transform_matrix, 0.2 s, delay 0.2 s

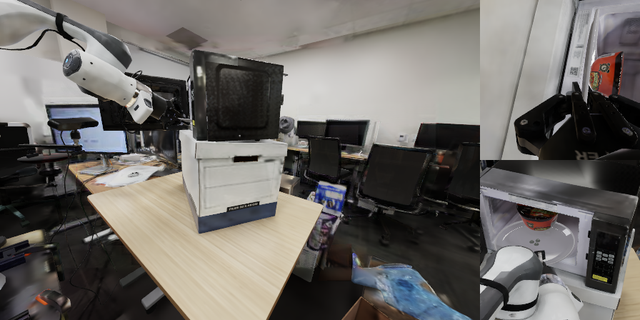R 563 -16 372, 93 1 -38, 38 -1 93, 10. Camera 127 -601 388, 80 55 -24, 58 -82 5
matrix: -0.008 0.375 0.927 0.563 1.000 -0.007 0.012 -0.016 0.011 0.927 -0.375 0.372; gripper: 0.010

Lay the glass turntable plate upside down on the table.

matrix: -0.007 0.373 0.928 0.561 1.000 -0.007 0.010 -0.017 0.010 0.928 -0.373 0.372; gripper: 0.000
